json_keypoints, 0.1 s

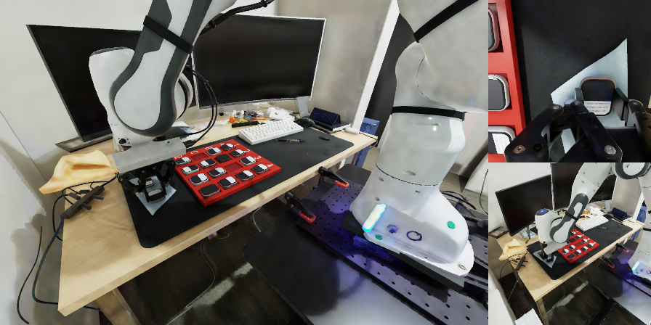R 461 366 18, 0 0 -100, 13 99 0, 40. Camera -3 475 368, 61 -60 -52, -70 -72 1
{"arm": {"points": [460.7, 366.0, 137.9, 456.6, 335.7, 18.0, 464.5, 395.4, 17.8]}}

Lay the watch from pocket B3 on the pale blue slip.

{"arm": {"points": [460.7, 365.9, 137.8, 457.2, 340.5, 17.9, 463.7, 390.4, 17.7]}}
